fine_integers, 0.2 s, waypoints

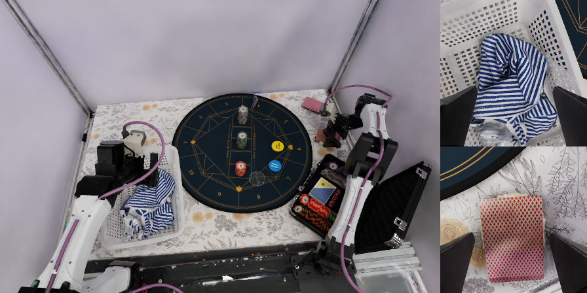R 482 -469 23, 31 54 -79, 86 -51 -1, 87. L 306 245 185, 67 -22 -71, -28 -96 3, 88. Camera -101 15 930, 54 -3 -84, -9 -100 -2
48235,-46879,2296,-23402,-13303,-8045,8694,30556,24470,18514,27594,-3751,11255,8790

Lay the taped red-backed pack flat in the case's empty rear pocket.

48230,-46873,2579,-23393,-13347,-7998,4944,30572,24482,18542,27591,-3744,11270,8800
